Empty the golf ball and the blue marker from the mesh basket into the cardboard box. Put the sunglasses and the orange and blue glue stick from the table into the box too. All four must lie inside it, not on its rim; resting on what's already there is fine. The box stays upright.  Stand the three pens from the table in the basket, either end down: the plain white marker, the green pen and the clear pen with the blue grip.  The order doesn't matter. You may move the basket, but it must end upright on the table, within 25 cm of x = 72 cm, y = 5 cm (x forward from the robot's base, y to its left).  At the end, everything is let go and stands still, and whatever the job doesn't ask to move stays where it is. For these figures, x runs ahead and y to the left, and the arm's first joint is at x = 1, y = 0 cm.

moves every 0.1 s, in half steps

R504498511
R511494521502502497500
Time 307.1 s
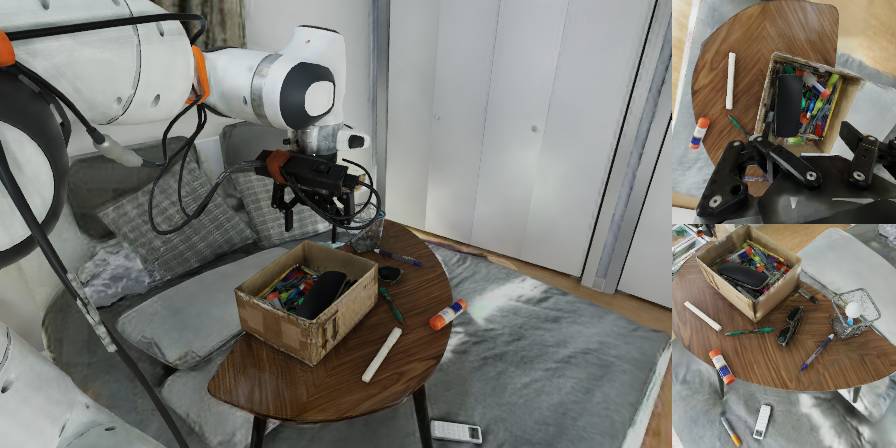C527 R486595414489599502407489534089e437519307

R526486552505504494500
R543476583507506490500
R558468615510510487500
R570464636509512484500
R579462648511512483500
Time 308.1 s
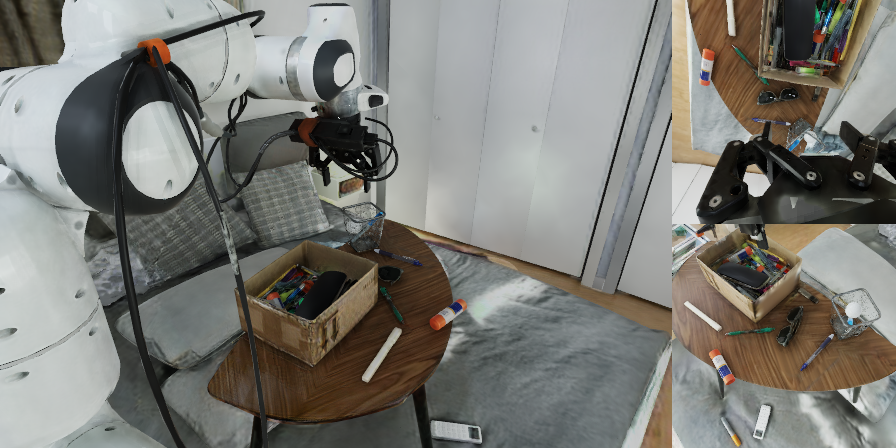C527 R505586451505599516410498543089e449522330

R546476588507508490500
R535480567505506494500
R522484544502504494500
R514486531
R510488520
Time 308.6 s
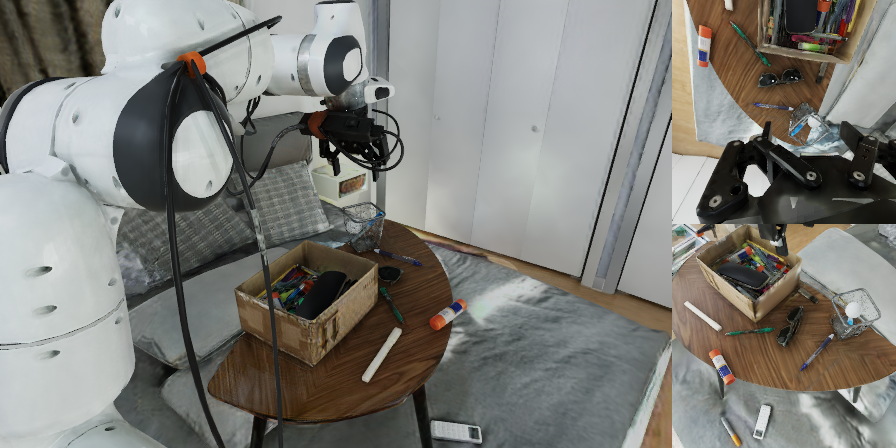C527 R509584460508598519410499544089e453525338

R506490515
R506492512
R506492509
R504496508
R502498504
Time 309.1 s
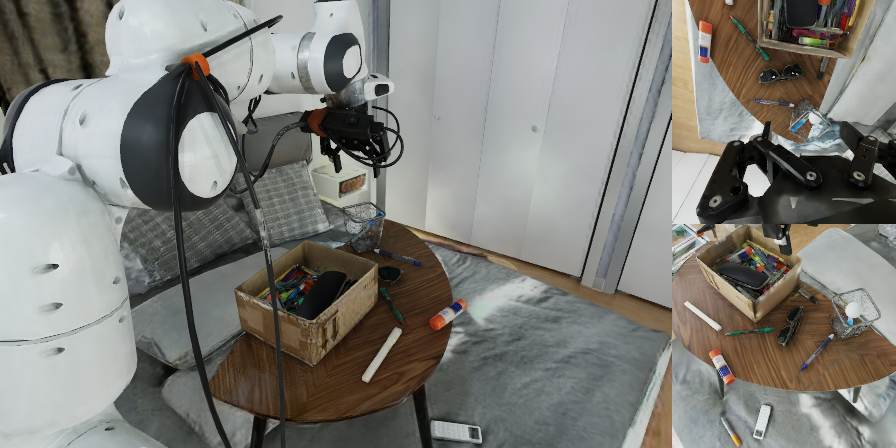C527 R510583461510598519411500545089e453526339

hold
hold
R498498496
R498498496
hold
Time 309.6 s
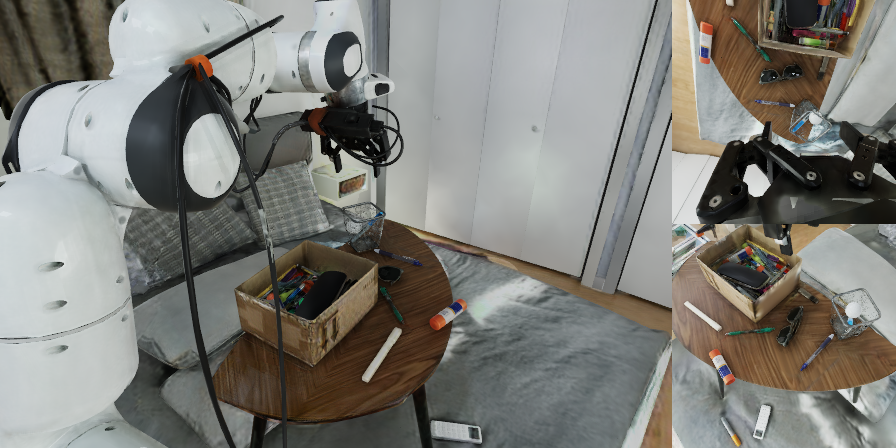C527 R510583462510598518411500545089e453526340

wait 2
R502510507501502498500
R505518516502504497500
R513538535510518490500
R520554556516530482500
R524570571528544473460
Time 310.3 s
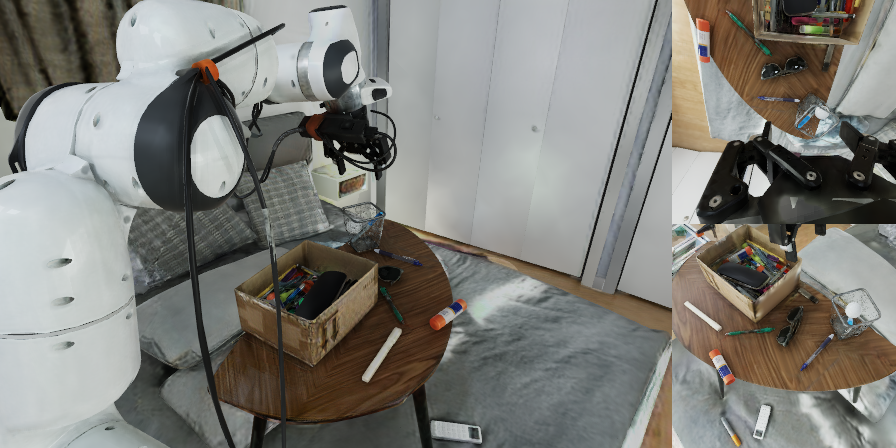C527 R513587466517596520416504555088e454527342

R523580573534552468460
R521582571541556469460
R520582566546556470460
R521576561552554472468
R520574560555550474478
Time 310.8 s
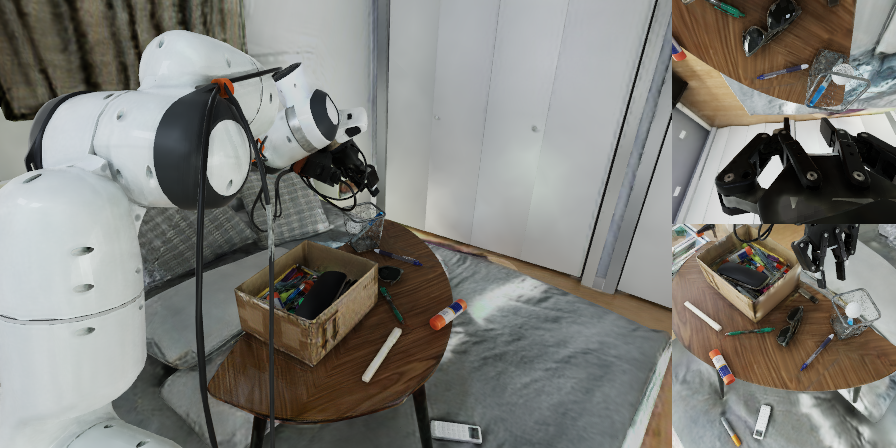C527 R518600481548582530443503582041e453530348

R514568554547538481488
R511566551540528487500
R507550540528516493500
R505536534518508499500
R503518525512502501500
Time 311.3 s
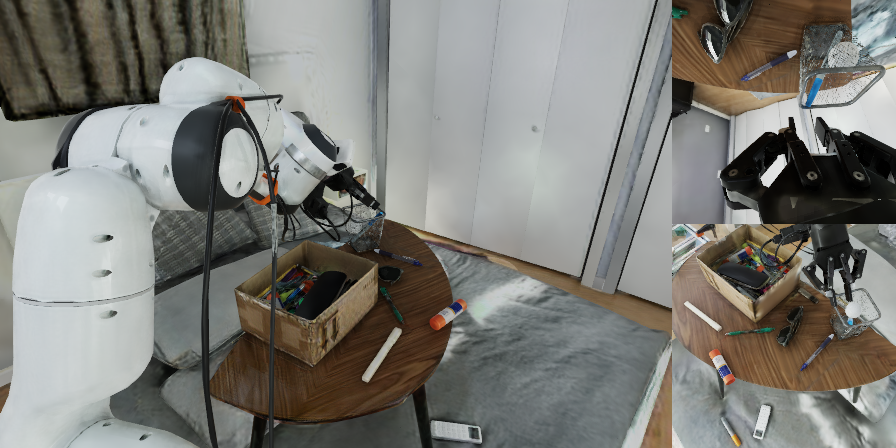C527 R521611488561571535459491591033e453534355

R501506518507498500500
R500502513506496499500
R498502509504494501500
R497506508503494502500
R495506506503494502500
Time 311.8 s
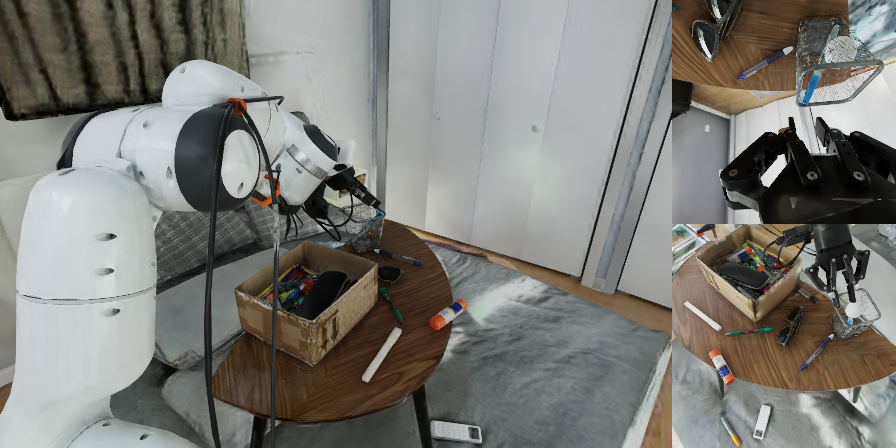C527 R521610489561570536459489591033e453535356

R496508505
R494508501
R494506498
R495504496
R496502495
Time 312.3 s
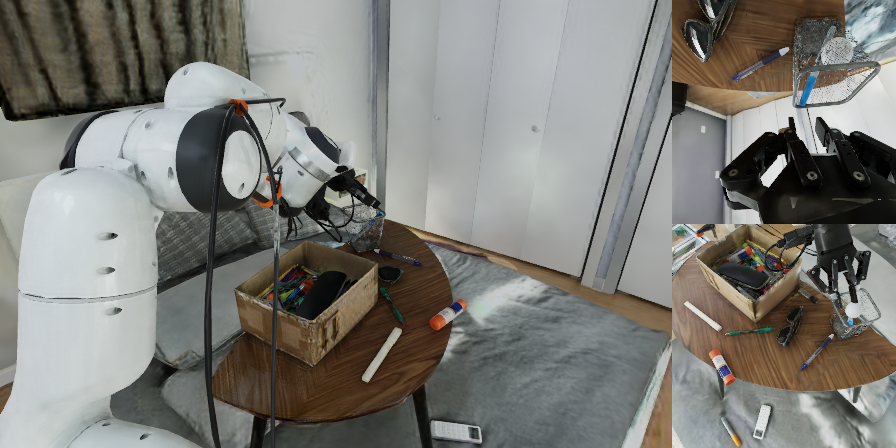C527 R521611491561570538458488590033e453535356

R498502493
R498502493
R498500493
R496498495
R498498496
R498496496
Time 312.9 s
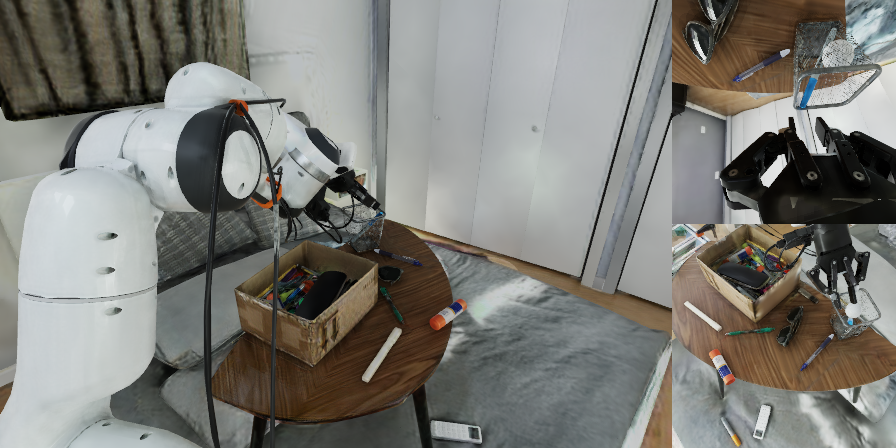C527 R521612490560570538458488590033e453535356

R498506493
R498516489500498500500
R498534489
R500542487500496500500
R502538491
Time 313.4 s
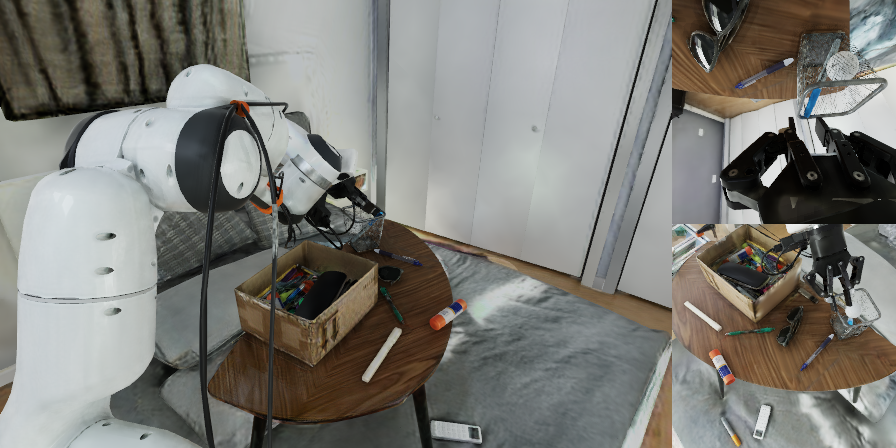C527 R520616489558571538456488589033e453535356

R502534497
R502530501
R504528505
R504526508
R506526509
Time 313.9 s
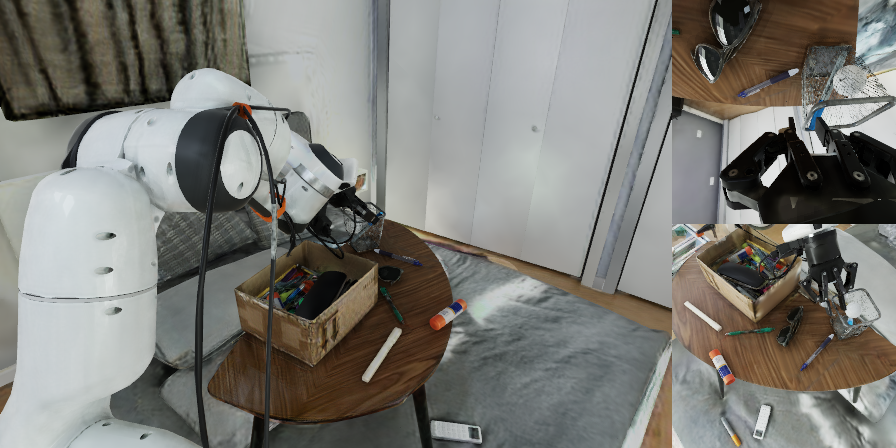C527 R520621487558572538455489589033e454536356

R504524511504502495500
R504524511504502495500
R504522511
R506516512
R506510512
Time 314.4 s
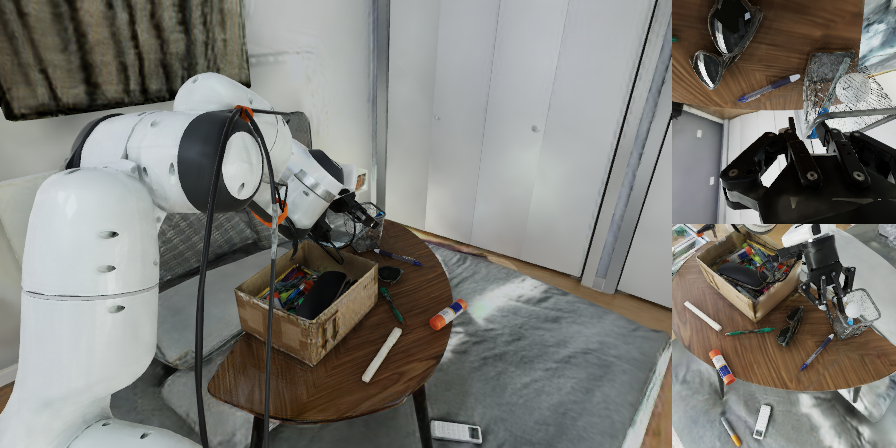C527 R520624487558572538455489589033e454536357

R506506512
R506504512
R506504512504502498467
R506506512504502498467
R504504511503502500469
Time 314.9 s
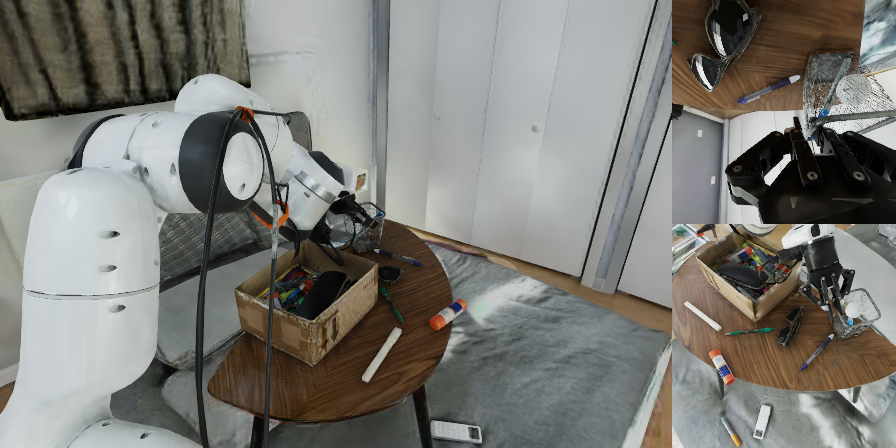C527 R520625487559571539456488589016e454537358

R506500509501502498480
R506498509501500498490
R505496506501500498495
R502498504500500500495
R502498501500500500495
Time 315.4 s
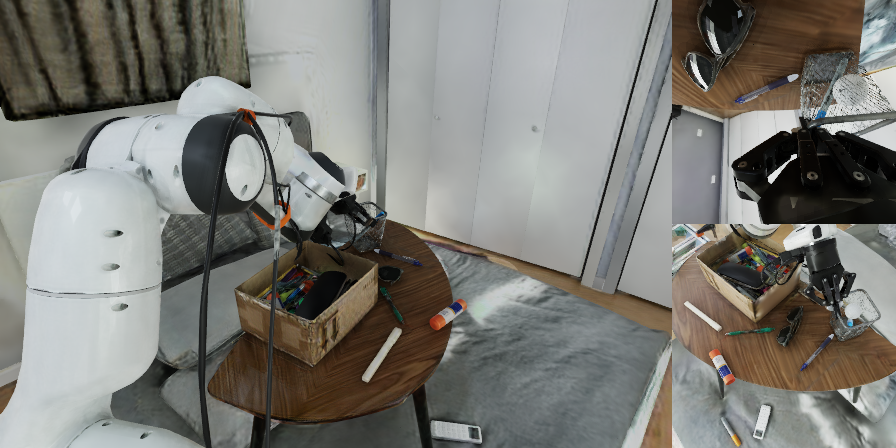C527 R521625488559570539456488589005e454537359

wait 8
R501486498
R501474498
R498454493498498503495
R495438484494498505495
R488406466486494512495
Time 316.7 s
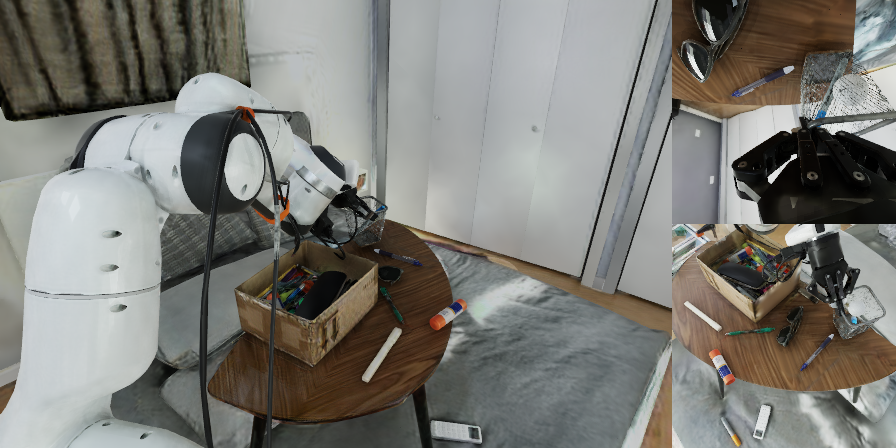C527 R521620489558571540455487588005e454536357

R483380449479490514495
R479360439474486518495
R475352431470484520495
R469360416466478522495
R463372407462472527495
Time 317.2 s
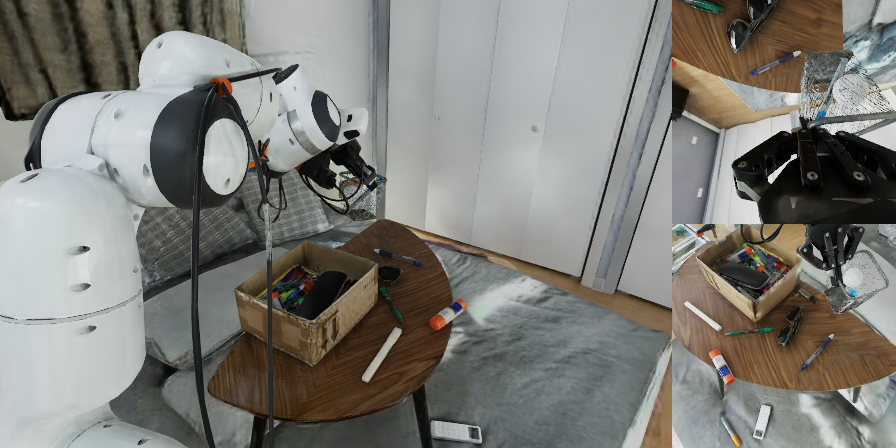C527 R519594480547582533449494586005e452529346

R457410384455460529495
R452444368450452530495
R449484356447444527495
R443510351445440526495
R437526352442438524495
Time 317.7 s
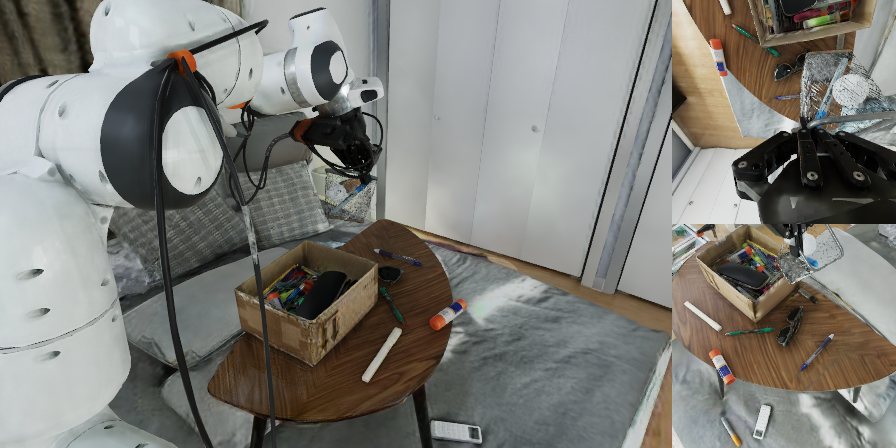C527 R514585458526596515426509567005e450524336

R433536351441436521495
R427538354439436517495
R423536356440436512495
R421536359441444508495
R423534361443450502495
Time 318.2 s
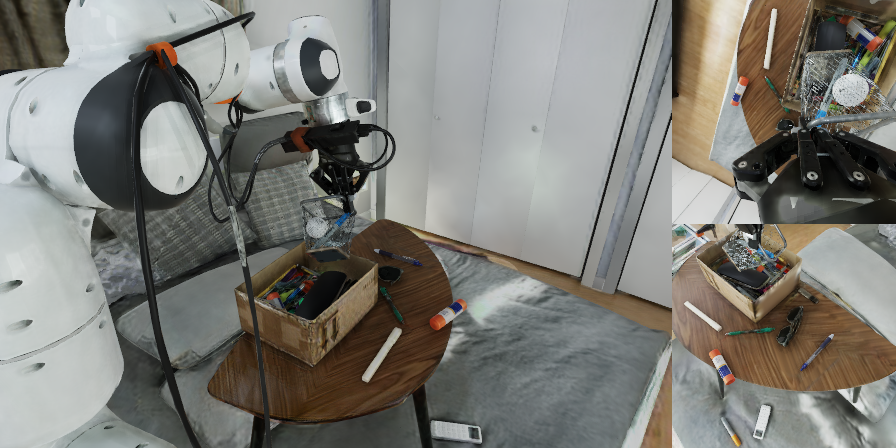C527 R503592435517598487407520530005e448523332

R430530374451462498495
R436526386460472497495
R450518407470482497495
R463510424478488496495
R476502442487492498495
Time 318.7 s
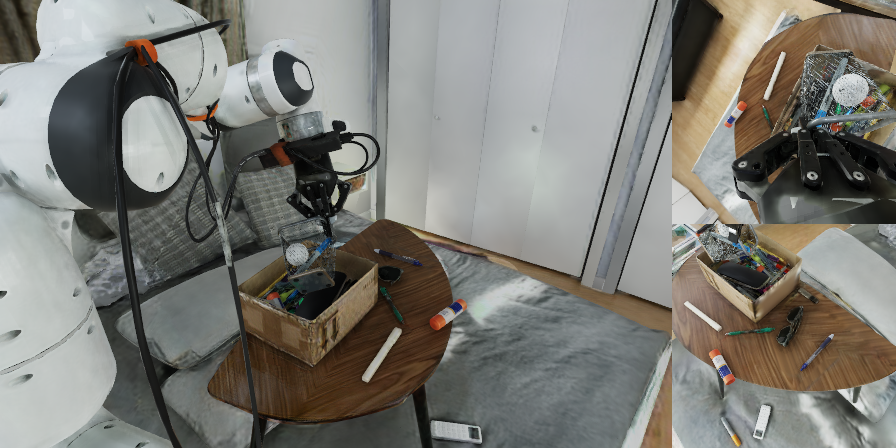C527 R494597422520593470404525513005e445521328

R486496456491494498495
R489494464493494500495
R490494467493496500495
R491494468493496500495
R491494468493496500495
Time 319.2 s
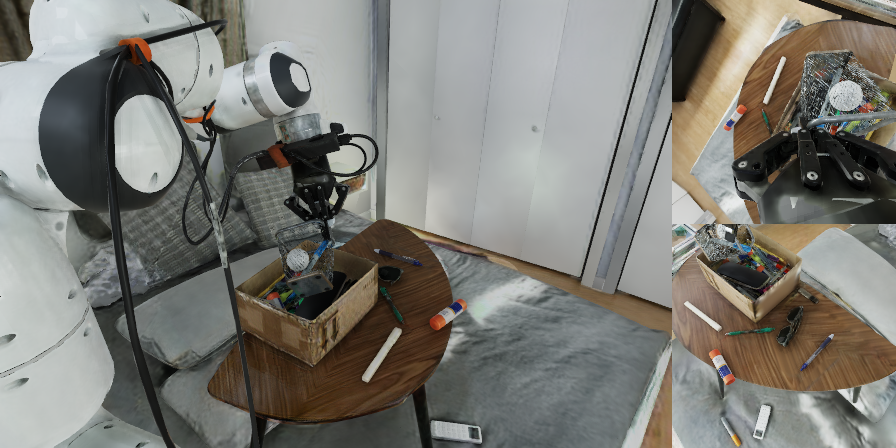C527 R494597420521593468404525511005e444521327

R492494474494496498495
R493494482
R494498491
hold
hold
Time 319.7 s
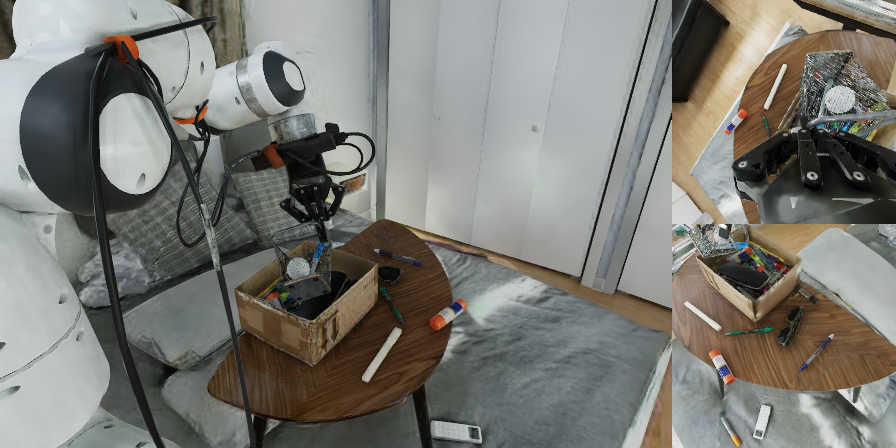C527 R493596416522592467404526509005e443520325

R502502504
R502502504
R504500505
R504500505
R502500504
R502500504
R502500504
R502500504
R502500504
R502500504
R502500504
R502500504
R502500504
R502500504
R501508508496500499495
R502516511488500499495
R498534519472502497495
R493550525458502493495
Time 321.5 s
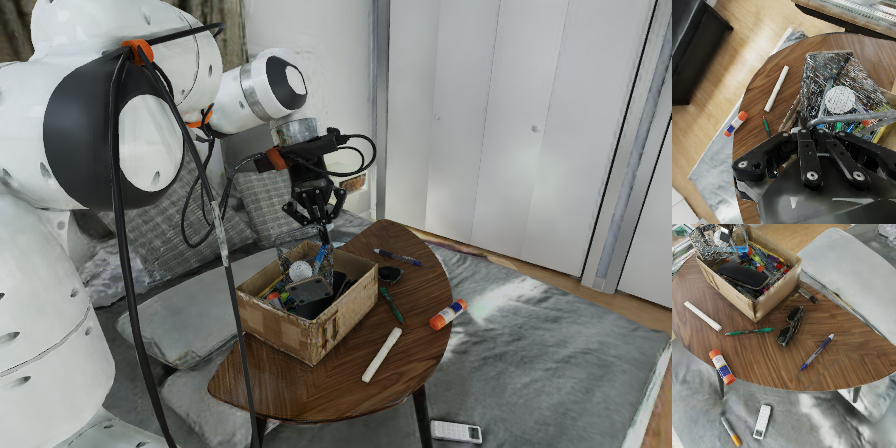C527 R493599417523589461404528507005e445522330

R490550530453502492495
R489546537453502492495
R491530536459504491495
R493514532463504492495
R493502530468504493495
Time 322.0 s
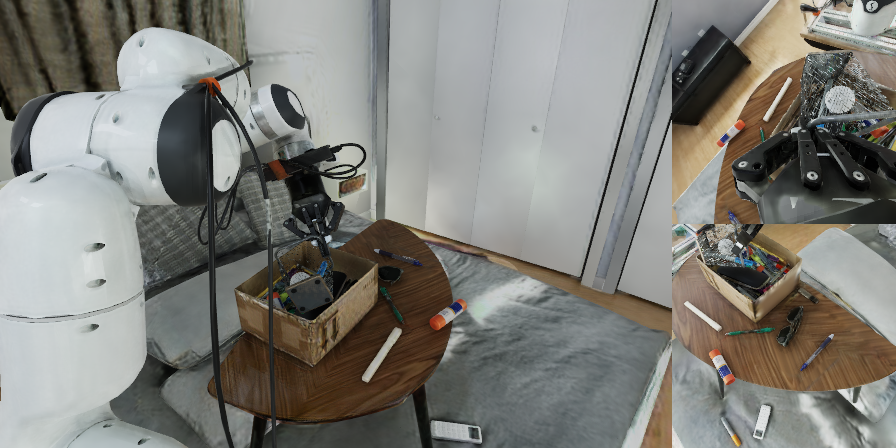C527 R492607421527574439405532497005e449531350

R494494528470504493495
R492492527470504493495
R492492527469502494495
R491494528468502496495
R491496528468502496495
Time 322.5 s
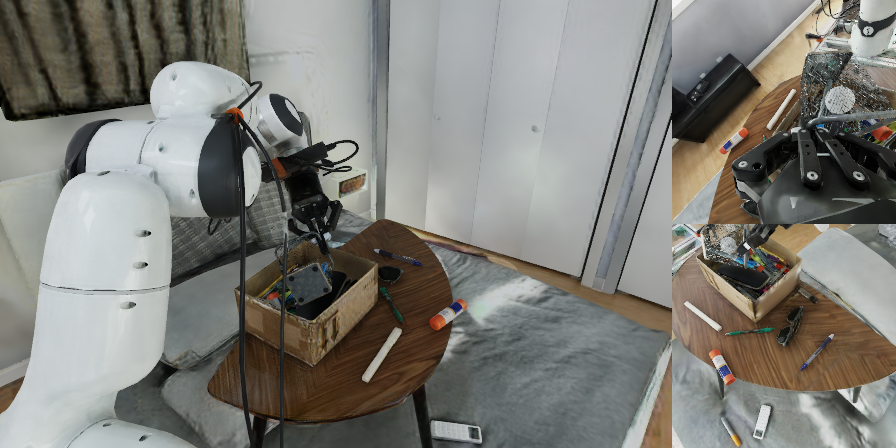C527 R492607424529560425407536492005e451541364

R492498527466502495495
R495498524465500496495
R497496518465500496495
R497496510464500495495
R500492490475502496495
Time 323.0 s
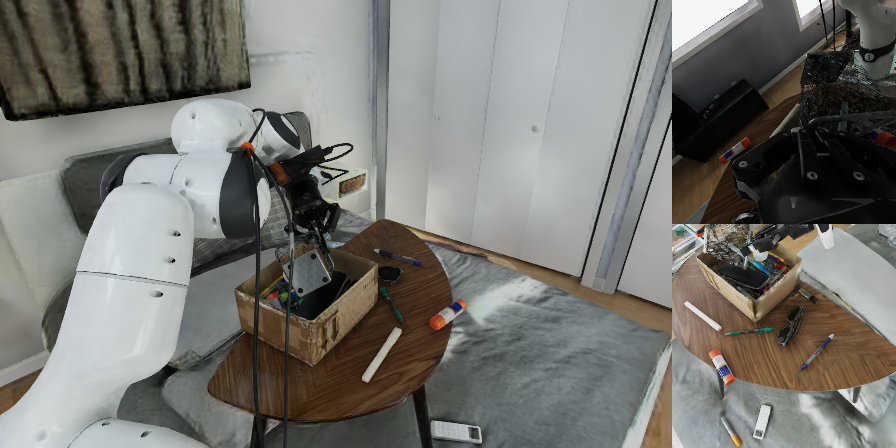C527 R492608425531541414408537484005e450554375

R502490474484502498495
R506484456494502501495
R508478443502500501495
R507476428505498504495
R508480420509498504495
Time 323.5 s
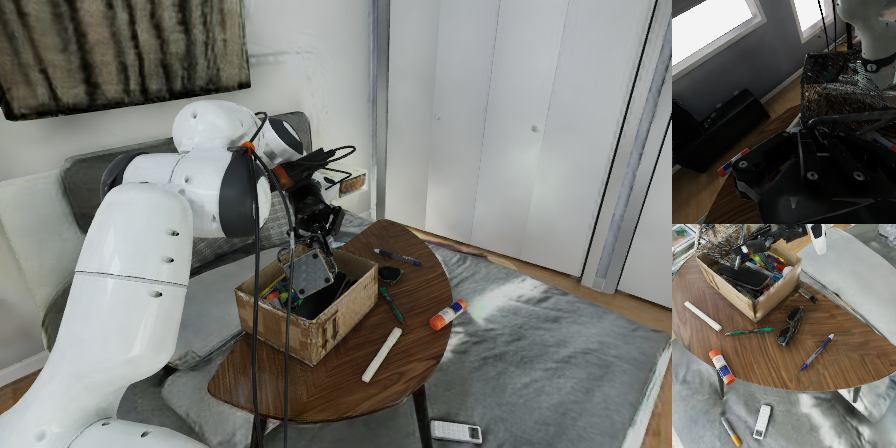C527 R493606421531536412409537483005e450554375

R504488425510498503495
R499494432510500503495
R494502448509500502495
R491508463507500500495
R489510474507500500495
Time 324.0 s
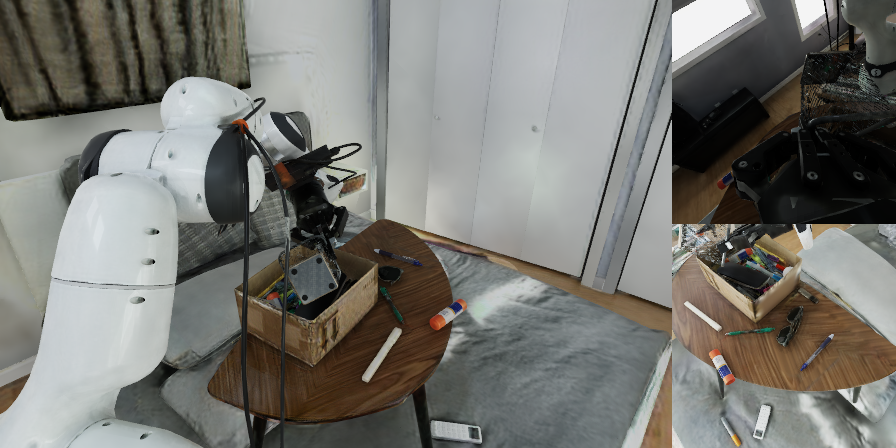C527 R495603412531538413408536484005e451544367

R489512482507500500495
R489510484506500502495
R489510484506500502495
R491506486
R494504488
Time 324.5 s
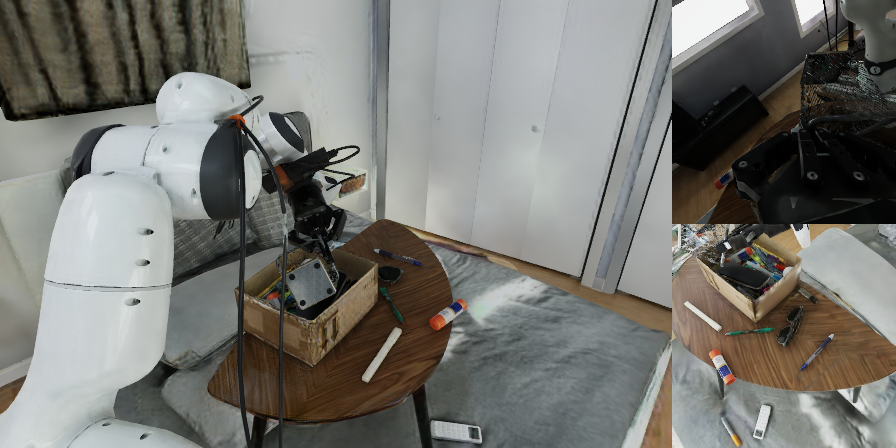C527 R494604411531540414408536484005e450542365

R497502490
R499504494
R500504500
R500504503
R499502504
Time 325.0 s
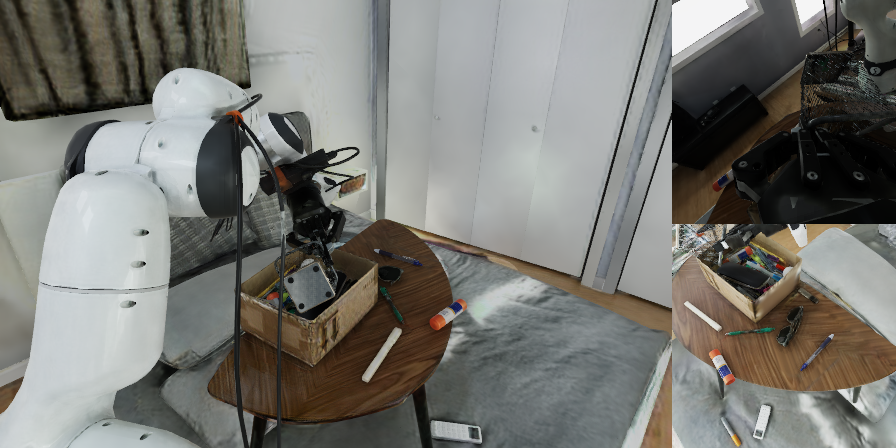C527 R494605410531541414408536484005e450540363

R501500506
R501500506
R502500504
R502500504
R502500504
R501500506
R501500506
R501500506
R501500506
R500500503
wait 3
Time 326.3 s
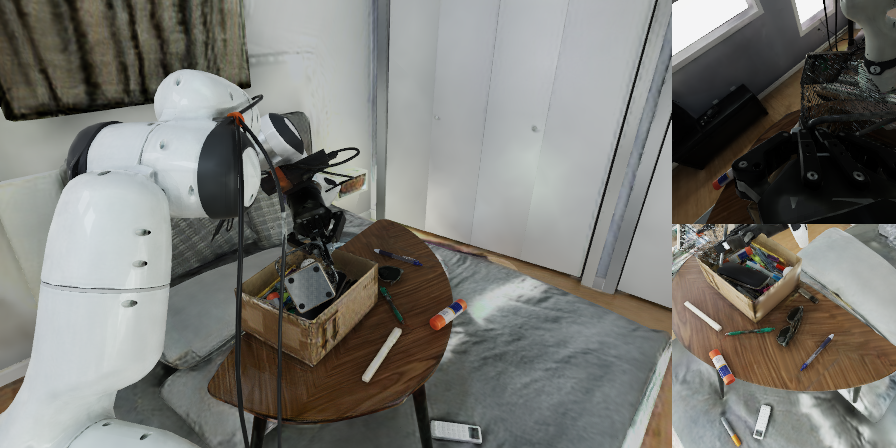C527 R494605410531541414408536484005e450540363

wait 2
R500490493509500502495
R501484488516500502495
R504470475538500506495
R503458462560500510495
R506448452574500511495
R508442443582502512495
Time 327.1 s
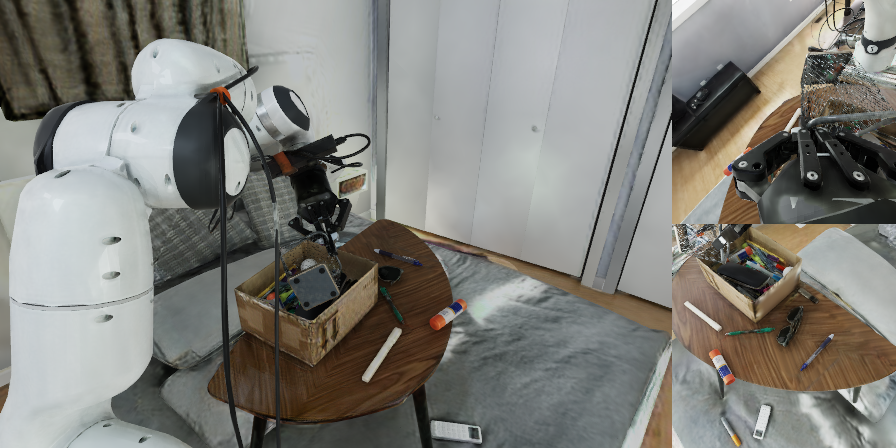C527 R497599411527564428406534495005e450532351

R522448471580508508495
R533462503574514509495
R549476545569520505495
R561486579565526504495
R565490602563528503495
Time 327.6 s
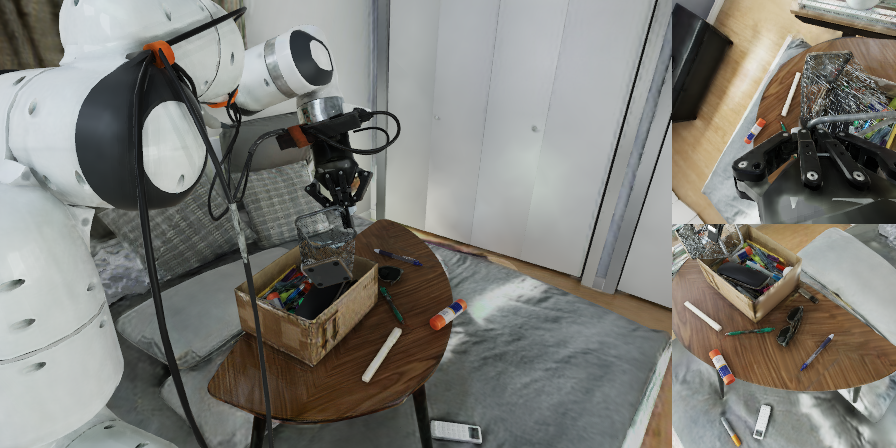C527 R505589417518591462406527520005e448523333

R569486618563530500495
R567480629562530497495
R565480635562532497495
R563496641559534495495
R562512643556536492495
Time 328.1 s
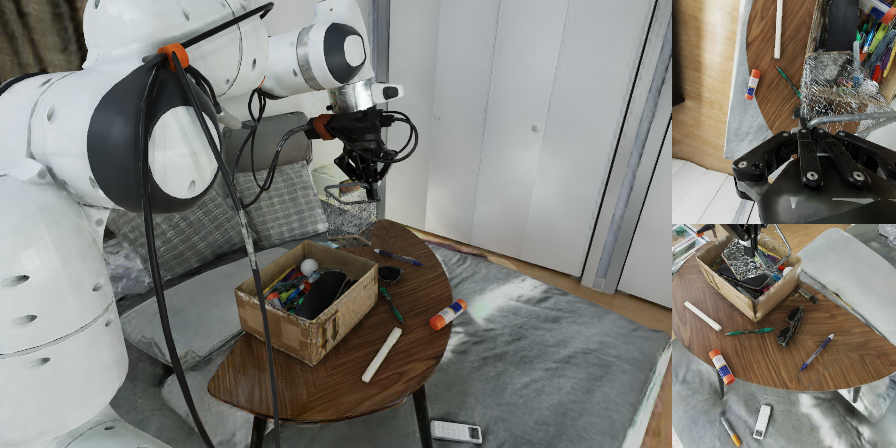C527 R518585441517598498413516547005e452524335

R558542645553540490495
R555566645548544489495
R551584644544544488495
R548594642540544487495
R545594640536544482495
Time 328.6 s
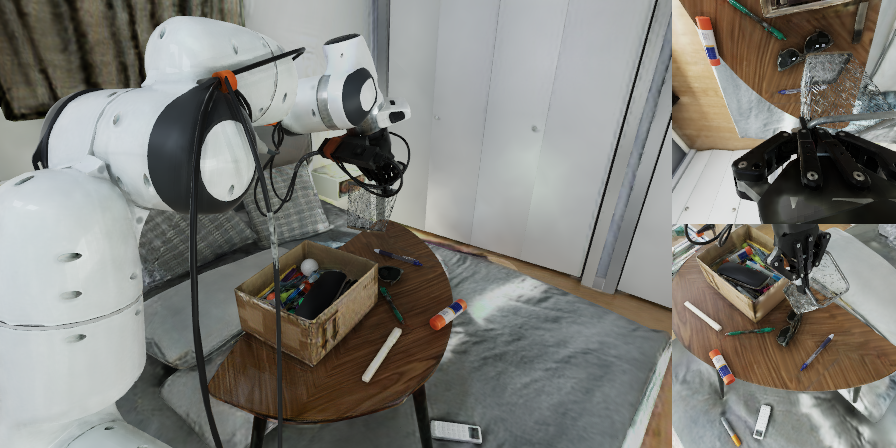C527 R528597467527594521431503572006e456530345

R543590641537542478495
R545586642538538473495
R545584642541536469495
R546578631540530467495
R542572620538524466495
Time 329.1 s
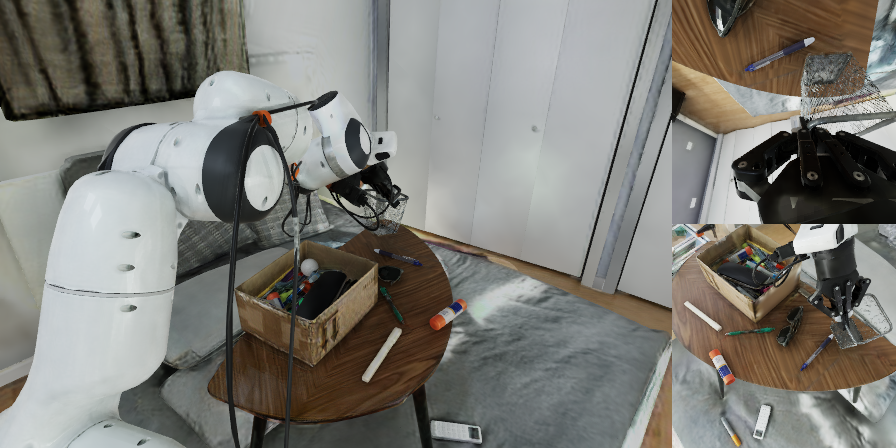C527 R535613489546583532450494586006e459540360

R533560595529516472495
R527550576523512477495
R518536549515506484495
R514526531508502489495
R509512517506498492495
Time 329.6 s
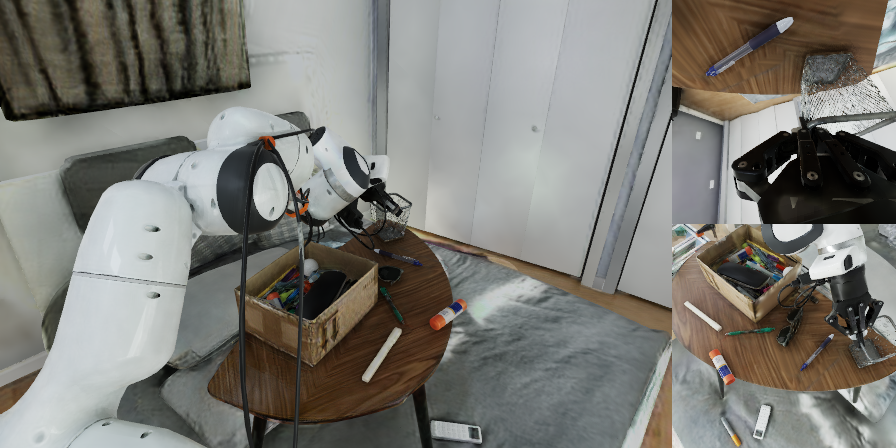C527 R539625502558572537457488590006e458552371

R507502510503498492495
R504498505502496494495
R501498506502496494495
R499498504501496496495
R499498504
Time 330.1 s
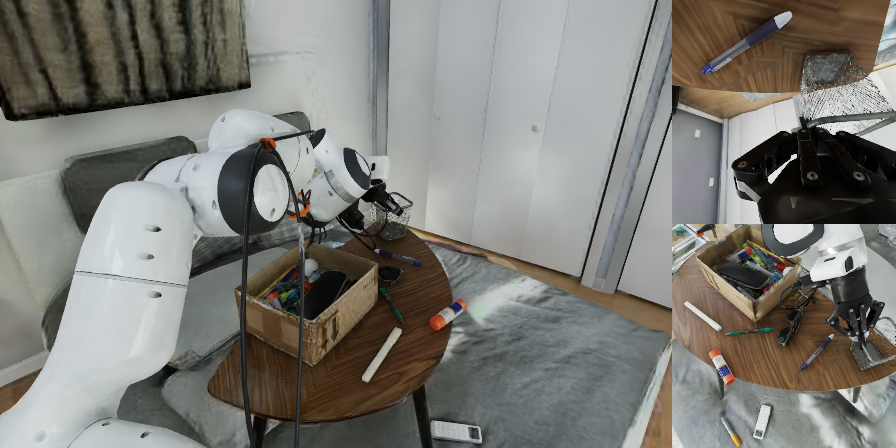C527 R540625502559571538457488589006e458553372

hold
hold
hold
hold
hold
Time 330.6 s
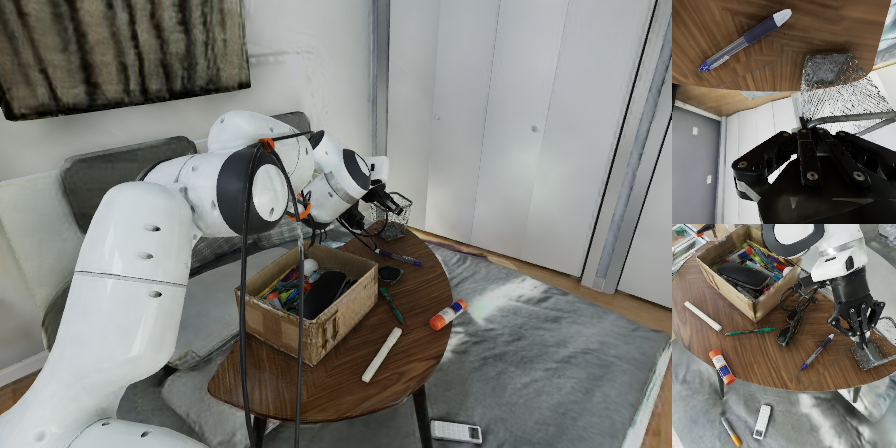C527 R540625503559570539456489589006e458553372

R500500497502500501529
R500500497502500501529
R500502497500500500527
R499504494500500500517
R498504496499500502508
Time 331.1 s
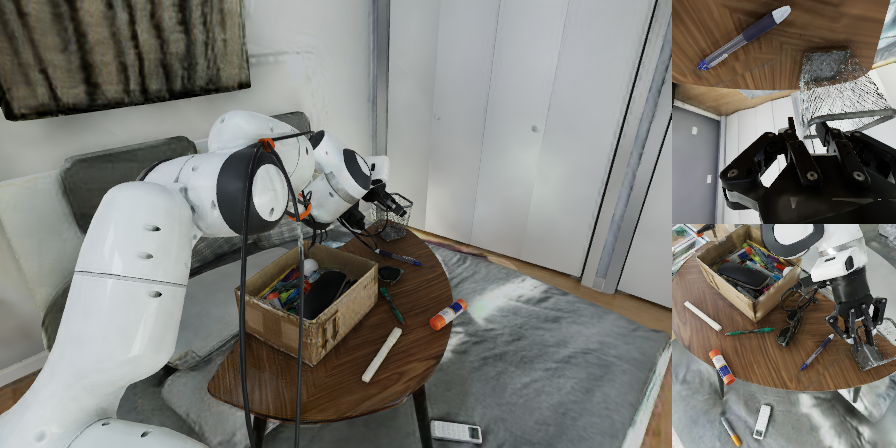C527 R540624503560570540455488589034e458553372

R498504496
R498504496
R498504496
R498502496
hold
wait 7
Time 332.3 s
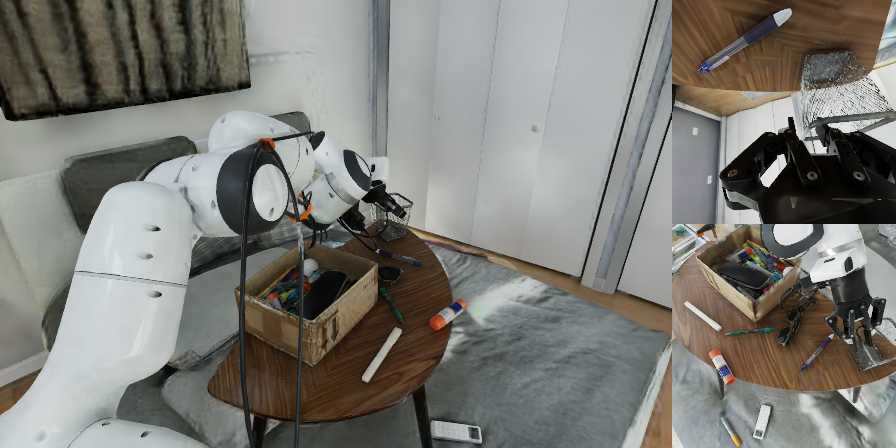C527 R540625503559570539456488589034e458553372

hold
hold
hold
hold
hold
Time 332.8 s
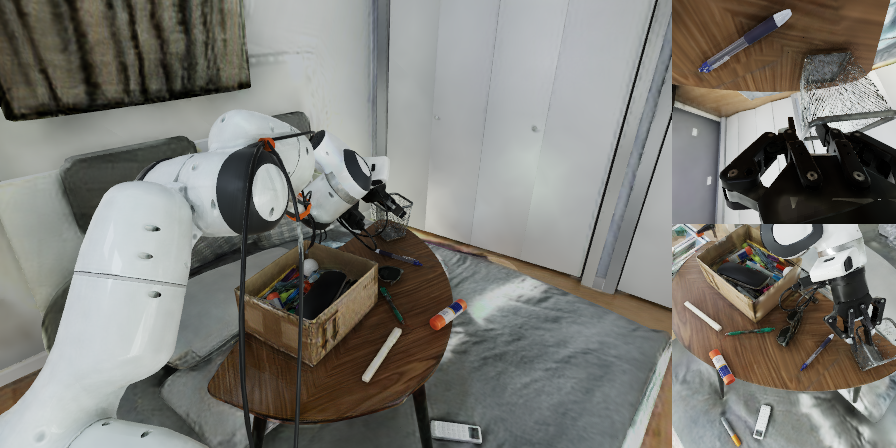C527 R540625503559570539456488589034e458552372

hold
R500488500
R500474500
R500448500
R501430498
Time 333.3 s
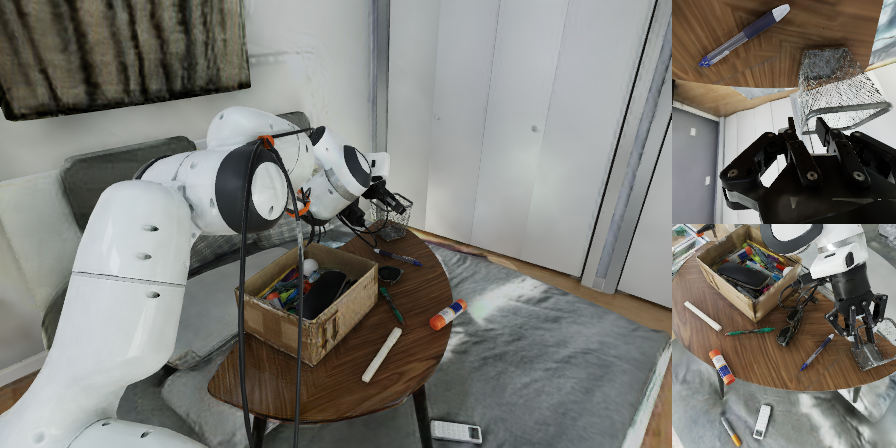C527 R539621503558571540455487588034e458551371

R504434485
R507446475
R514476435492500504500
R520500397486498509500
R525520361474494521500
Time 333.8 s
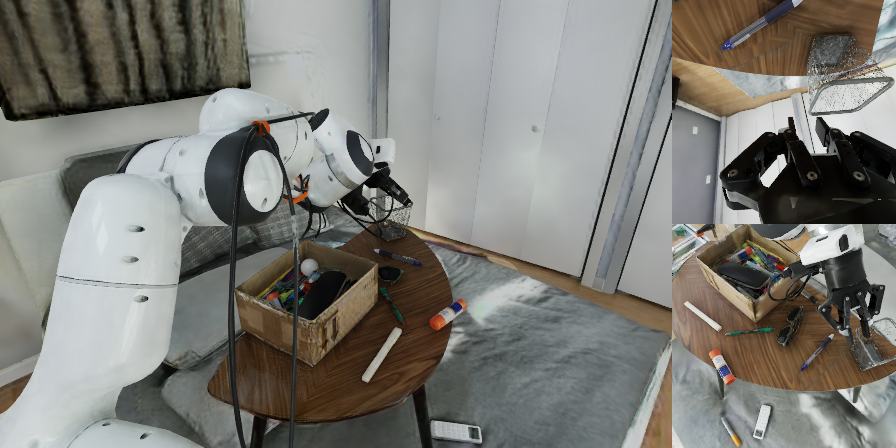C527 R542614495557573538454490588034e459544365

R526526337467490530500
R523530324462484537516
R518532321460482540516
R514536322459480541513
R514538327460478543500
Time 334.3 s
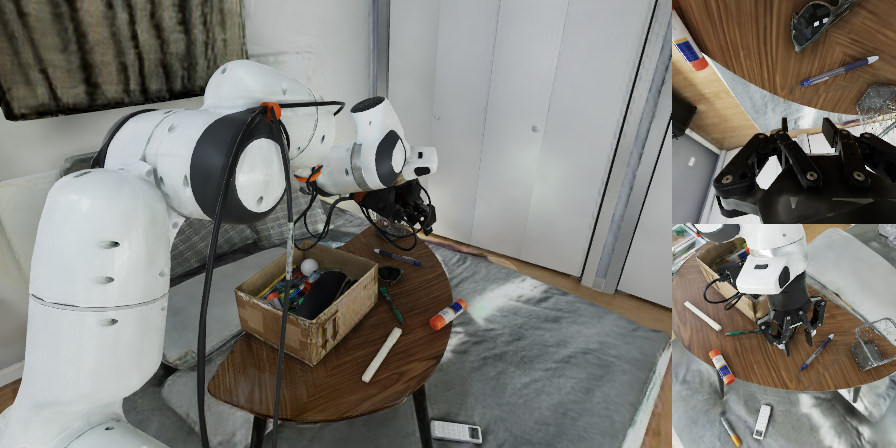C527 R548620463533592522447499585051e463535351

R517542332462478544500
R523542334464478543500
R528542345470482540500
R530540355473484535500
R528534378482490524500
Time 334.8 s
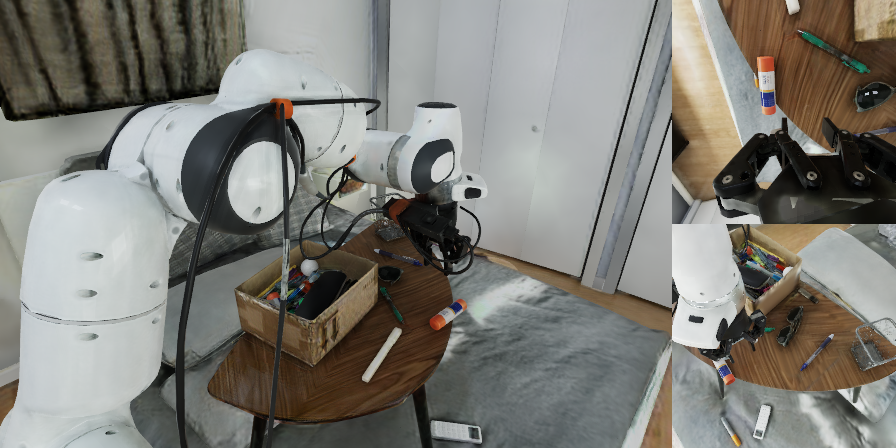C527 R552628432506600504435501576051e467533344

R525528398488494516500
R519520426493498510500
R512512444496502505500
R509504464
R509498479
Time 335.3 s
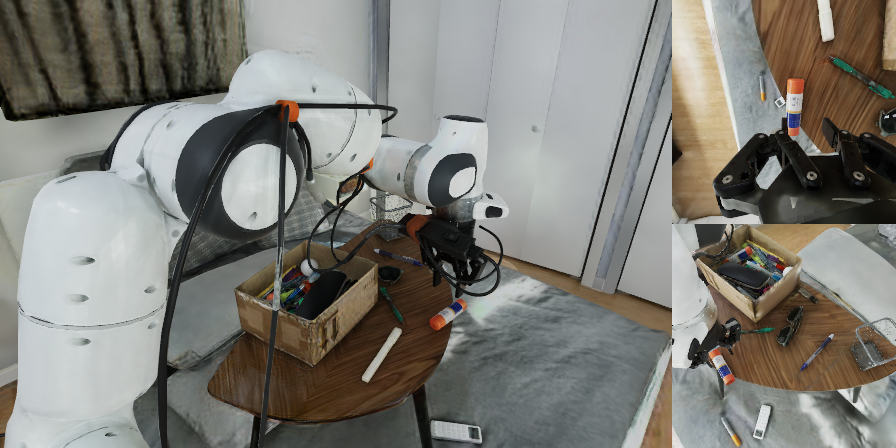C527 R553632421499600501432499573050e469532341

R510496487
R513496490
R513498490498506499500
R514498491498506499500
R513498492
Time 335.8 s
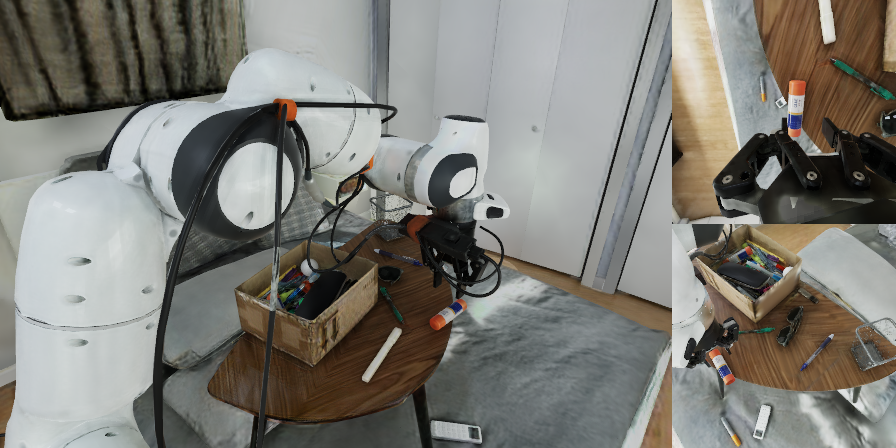C527 R554632420499600500432499574050e469532340

R509498494
R506498499
R502498504
R501498506
R501498506
